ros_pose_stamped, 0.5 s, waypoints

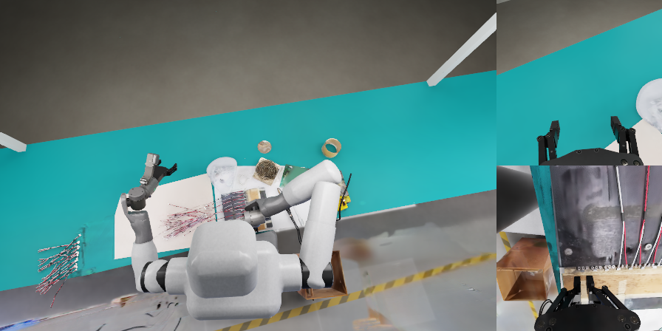R 190 -66 34, 1 0 -100, 99 17 1, 8. L 469 337 170, 79 -21 -58, -26 -96 -1, 72. Camera 55 -49 1254, 34 0 -94, -3 -100 -1
right_pose: {position: {x: 0.1900, y: -0.0658, z: 0.0340}, orientation: {x: 0.646, y: 0.764, z: 0.003, w: 0.002}}
right_gripper: {position: 0.0084}
left_pose: {position: {x: 0.4695, y: 0.3373, z: 0.1698}, orientation: {x: 0.879, y: -0.122, z: 0.457, w: 0.055}}
left_gripper: {position: 0.0724}

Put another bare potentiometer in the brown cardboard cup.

right_pose: {position: {x: 0.1896, y: -0.0634, z: 0.0206}, orientation: {x: 0.645, y: 0.764, z: 0.003, w: 0.002}}
right_gripper: {position: 0.0065}
